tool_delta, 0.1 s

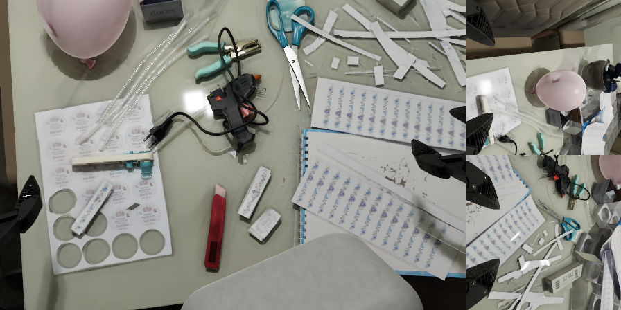R 313 951 261, -37 75 55, 79 -5 61, 73. L -341 909 184, 9 60 80, 99 0 -11, 92. Camera 1111, 0 98 22, 100 0 0

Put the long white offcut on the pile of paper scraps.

R478480513508487489486
